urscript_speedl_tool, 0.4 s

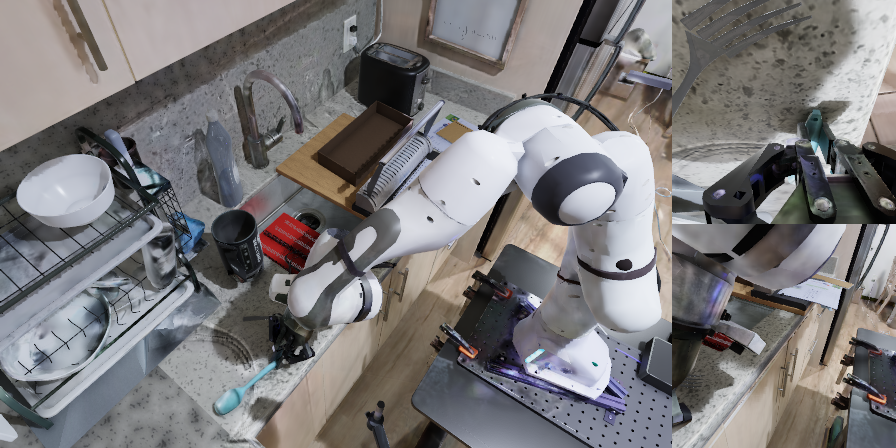R -127 904 360, -42 83 -38, 66 -1 -75, 16. Camera 1074, 0 77 64, 100 0 0

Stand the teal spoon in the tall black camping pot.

speedl(in_tool([-0.080, -0.002, -0.114, 0.00, 0.00, 0.00]), a=5)
rq_move(255)
